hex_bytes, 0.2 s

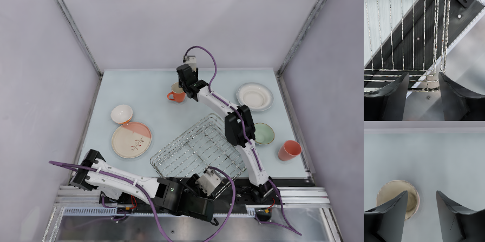R 13 797 736, -1 45 89, 100 2 0, 44. L 39 777 143, 46 80 39, 66 -1 -76, 46. Camera 955, -2 86 52, 100 2 0

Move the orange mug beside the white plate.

7ED7E583580580B8007E37E18C58027E480082D7A2
